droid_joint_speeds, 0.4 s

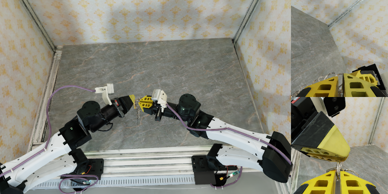R joints 51 60 32 26 -19 -6, 185 15 281, 33 94 -3, 94 -32 8, 3. L joints -49 44 36 0 -3 -53, 201 53 295, 64 -75 -15, -39 -49 78, 4. Camera -170 -3 975, 48 0 -88, -3 -100 -2

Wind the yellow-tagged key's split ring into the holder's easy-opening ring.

[0.01, 0.00, 0.00, 0.00, 0.01, 0.00, 1.00, 0.00, -0.01, 0.00, -0.01, -0.01, 0.01, 0.95]
